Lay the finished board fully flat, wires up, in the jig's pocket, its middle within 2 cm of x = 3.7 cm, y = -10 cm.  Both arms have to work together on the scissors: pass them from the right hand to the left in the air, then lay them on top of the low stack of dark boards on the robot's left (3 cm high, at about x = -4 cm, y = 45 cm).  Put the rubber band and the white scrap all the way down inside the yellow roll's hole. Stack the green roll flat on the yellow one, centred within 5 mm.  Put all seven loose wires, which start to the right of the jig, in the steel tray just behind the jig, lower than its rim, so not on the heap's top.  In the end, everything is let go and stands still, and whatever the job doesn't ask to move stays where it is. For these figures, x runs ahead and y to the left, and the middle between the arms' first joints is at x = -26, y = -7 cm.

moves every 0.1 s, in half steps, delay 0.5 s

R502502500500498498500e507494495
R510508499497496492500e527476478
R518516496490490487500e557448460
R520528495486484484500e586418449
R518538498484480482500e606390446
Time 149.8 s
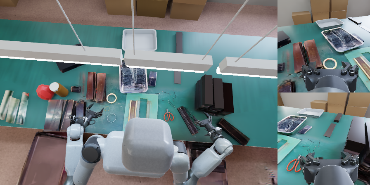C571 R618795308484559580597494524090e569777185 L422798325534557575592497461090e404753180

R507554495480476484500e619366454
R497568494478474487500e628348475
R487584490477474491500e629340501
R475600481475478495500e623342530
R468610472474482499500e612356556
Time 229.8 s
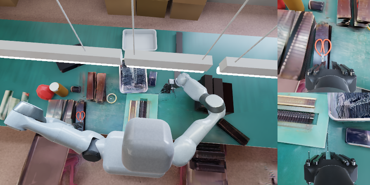C571 R551838366459591502496496600016e610715296 L380826294498593536599497513021e374664278

R498512502500500500484
R498508502500500500484
R498504500500500500491
hold
R496482501
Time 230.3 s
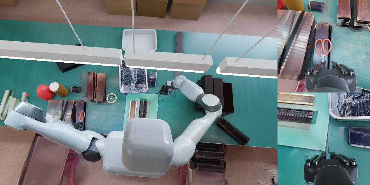C571 R548846366459591503497496600016e608718298 L380826294498593536599497513021e374664278

R494464501
R484438504
R477428507
R475434509
R481450509
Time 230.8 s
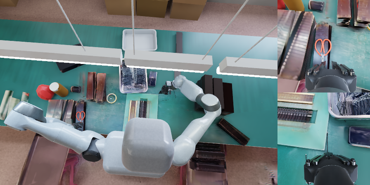C571 R548846366459591503497496600002e608718298 L380826294498593536599497513021e374664278

R491474505
R497488504
hold
hold
R474498514502502502499e489504511
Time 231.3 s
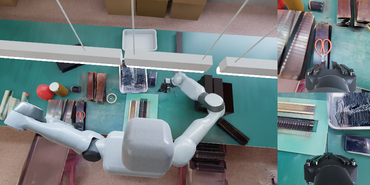C571 R543833366459591502496496600002e610712297 L380826294498593536599497513021e374664278

R399498543506508501499e457514540
R309498567508510503499e414530572
R249496555507506507499e386540585
R256498528505504507499e384542573
R325500503503502506499e415530545
R417502495e460514519
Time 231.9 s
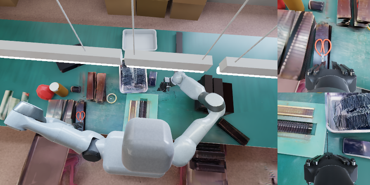C571 R537831371460591506501494600002e605713300 L380826294498593536599497513021e374664278

R480502499
hold
hold
hold
R490516499
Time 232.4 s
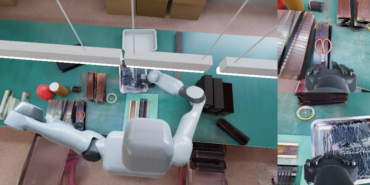C571 R492830379456589512506490599002e587719313 L380826294498593536599497513021e374664278

R480532499
R473544493
R473546493
R483544496
R492540497
R498524498500500498515
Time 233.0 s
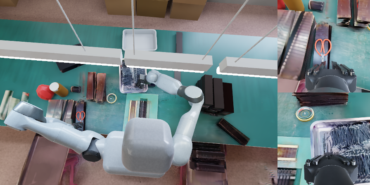C571 R491833380456589513507489599002e585721314 L380826294498593536599497513021e374664278

R500510498500500498515
R500502500500500500512
hold
hold
hold
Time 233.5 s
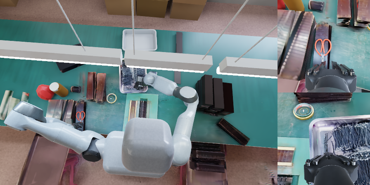C571 R487841379456589512507490599003e580726315 L380826294498593536599497513021e374664278

hold
R500480500
R502456500
R516428500
R530416500
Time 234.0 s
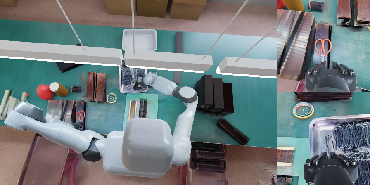C571 R487842379456589512507490599015e580726315 L380826294498593536599497513021e374664278

R538432501
R540452501
R526476501
R512490502e504484499
Re498488502
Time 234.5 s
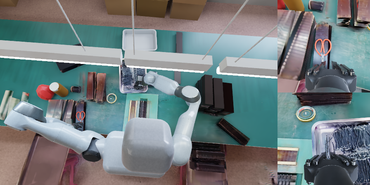C571 R490831378457589512507490599015e584721314 L380826294498593536599497513021e374664278

hold
R496496501
R496498499
hold
hold
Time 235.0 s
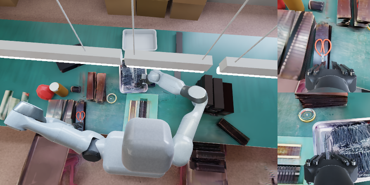C571 R495826378457589512507490599015e589716312 L380826294498593536599497513021e374664278

hold
hold
hold
R506500503500502500500e506498497
R528500511500512502500e519492489
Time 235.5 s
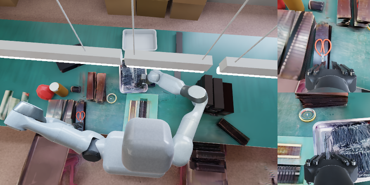C571 R495825378456589512507490599015e591714311 L380826294498593536599497513021e374664278

R559500519503526506500e541484476
R598504526503538506500e562478462
R630506525501548506500e574474450
R658508522501558508500e583472437
R683512511499568506500e587472424
R705520492496574502500e586474416
R710524471494576501500e581478409
R707530445490576501500e574482406
R692534423488572500500e565486407
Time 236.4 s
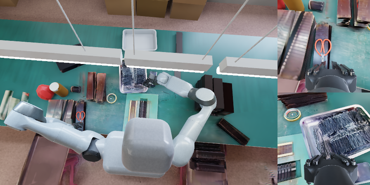C571 R518825384458585530542489590015e603710302 L380826294498593536599497513021e374664278

R668536410486564498500e553492414
R631532408486554500500e541496426
R595524423490540499500e529498442
R558516448494524499500e517500463
R523506477496510501500e508500483
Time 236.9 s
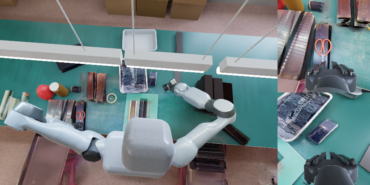C571 R568832376483588545589494545015e620705284 L380826294498593536599497513021e374664278

R505500495
hold
hold
hold
hold
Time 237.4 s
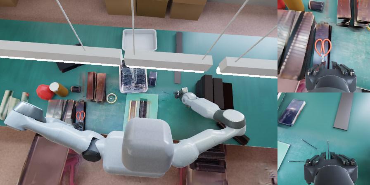C571 R590838360497591541598496517015e627704271 L380826294498593536599497513021e374664278

R501514508
R498528516
R494540519
R492542517
R495534509
R496524501
R496514499500500500485
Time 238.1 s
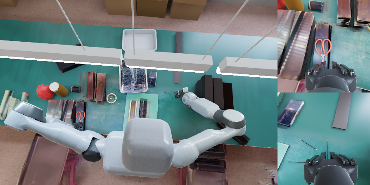C571 R590840362497591541599496516015e626705273 L380826294498593536599497513021e374664278

R496510499500500500485
R498506498500500500492
hold
R498484500
R496464501
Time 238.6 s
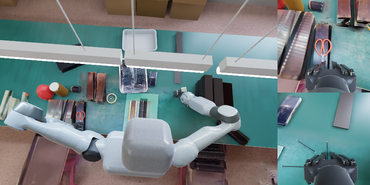C571 R589846364497591541599496517009e624708278 L380826294498593536599497513021e374664278

R484440504
R476430505
R473436508
R479450509
R490474503
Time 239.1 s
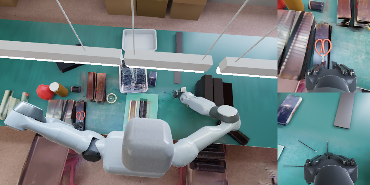C571 R589844364497591540598496517002e624707277 L380826294498593536599497513021e374664278

R496490502
hold
hold
hold
R491500509502494500499e497500508
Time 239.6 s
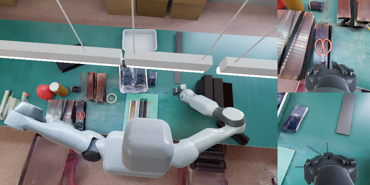C571 R584831365497591541599496517002e625702274 L380826294498593536599497513021e374664278

R460494537506480499499e484500530
R417488573512462498499e466500563
R365482596514444498499e443500590
R321484596514430498499e423504609
R283490581512420498499e404512617
R258500549508414499499e388520617
R252508516503412496499e375526609
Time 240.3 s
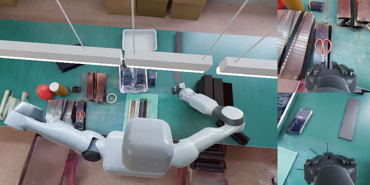C571 R576829372491589544595495530002e621702280 L380826294498593536599497513021e374664278

R264514484499416494499e371530595
R287516463497426494499e375530577
R326518452497438492499e389528559
R371516454497452492499e410524540
R419512468498470496499e443516524
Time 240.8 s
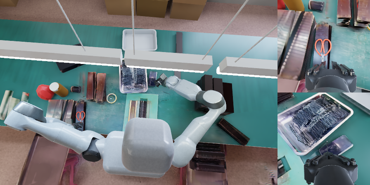C571 R524827389464586535554489583002e601705303 L380826294498593536599497513021e374664278

R464506487500488500499e473508510
R490504497
R498504498
R498504498
R498504496
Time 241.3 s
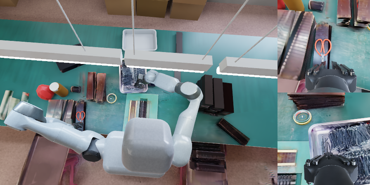C571 R486830379456589513508490599002e579710317 L380826294498593536599497513021e374664278

R499504496
R499502496
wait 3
R490516499
R480532499
R475542497
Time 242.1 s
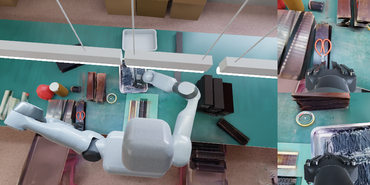C571 R485830379456589513507489599002e576711318 L380826294498593536599497513021e374664278

R475544497
R486542498
R492538497e492540499
R498522500500500498515e499528496
R498506500498502500515
R501498504500502500512
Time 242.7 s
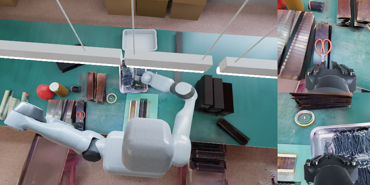C571 R481837379456589513507489599002e573715319 L380826294498593536599497513021e374664278

hold
hold
hold
hold
R502478500
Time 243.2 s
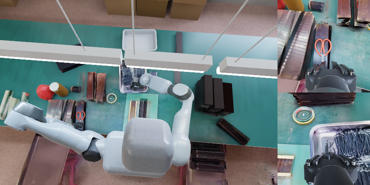C571 R480842379457589512507489599015e571720319 L380826294498593536599497513021e374664278

R500456500
R514428502500500502540
R530416500500500502540
R540434501502500500540
R538452499502500500539
R524478497500500500528
R514492500500500500515
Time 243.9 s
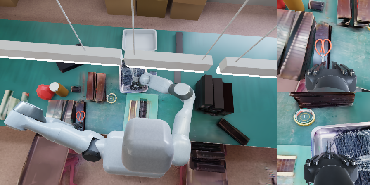C571 R480835377457589512507490599026e574717318 L380826294498593536599497513021e374664278

R504500499
hold
hold
hold
R541506507502500498500e517492492
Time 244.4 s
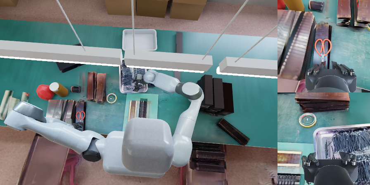C571 R487825377456589512507490599084e582709316 L380826294498593536599497513021e374664278

R643522514501504496500e563482470
R769540503499508492500e615470437
R710532501499510492500e588478448
R738534467495512493500e598478431
R761532416492506499500e611476405
R719532433493510495500e587484424
R665524422492510499500e567490429
